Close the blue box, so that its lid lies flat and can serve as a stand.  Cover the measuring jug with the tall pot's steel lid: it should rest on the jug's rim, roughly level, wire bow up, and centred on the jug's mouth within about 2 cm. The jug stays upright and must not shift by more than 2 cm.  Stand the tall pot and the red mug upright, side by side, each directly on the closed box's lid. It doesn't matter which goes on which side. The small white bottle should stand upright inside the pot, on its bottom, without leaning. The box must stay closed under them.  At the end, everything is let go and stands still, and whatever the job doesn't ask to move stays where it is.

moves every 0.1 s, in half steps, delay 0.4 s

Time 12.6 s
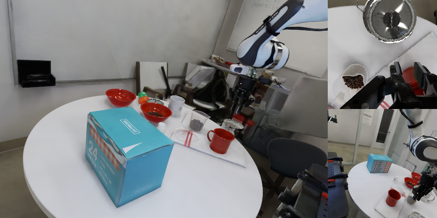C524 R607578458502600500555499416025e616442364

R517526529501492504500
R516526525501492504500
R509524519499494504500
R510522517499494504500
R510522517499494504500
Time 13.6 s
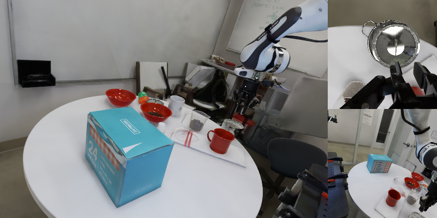C524 R616581466502600500559499419025e621449369

R499520510499494504500
R498520508501494504500
R500518508501496504500
R500518506501496504500
R500516508
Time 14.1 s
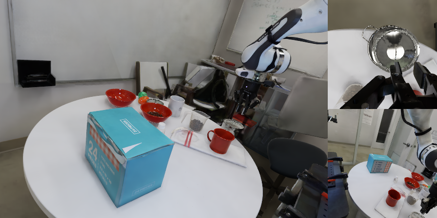C524 R618581468502600500559499420025e622450370

R500512506
R500506506
R498502506
R497500503
R495498503
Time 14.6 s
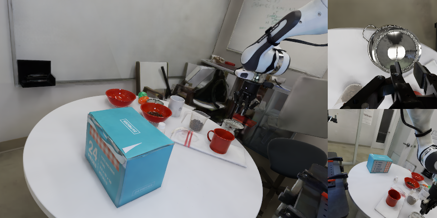C524 R618583468501600500561499421025e622451371

hold
hold
hold
hold
hold
